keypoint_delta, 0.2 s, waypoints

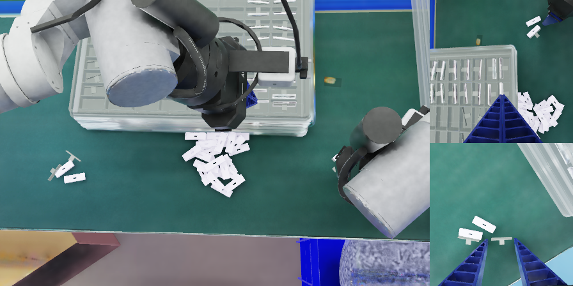R 186 699 106, 13 98 16, 79 0 -61, 43. L 9 612 224, 48 88 7, -4 10 -99, 3. Camera 715, -8 97 25, 100 8 0

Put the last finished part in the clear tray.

R501502500503500497496500503 L499505501498499505498500496
